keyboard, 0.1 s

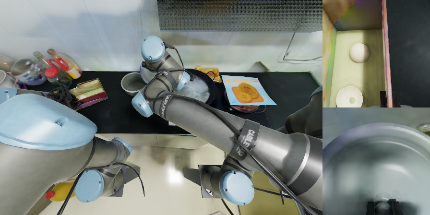R -35 476 497, -1 81 58, 98 12 -14, 22. L -513 613 354, 20 88 44, 47 30 -83, 6. Camera 773, 0 89 46, 100 0 0

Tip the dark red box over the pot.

R> x21 L> d3 r2 w2 i1 j2 x5
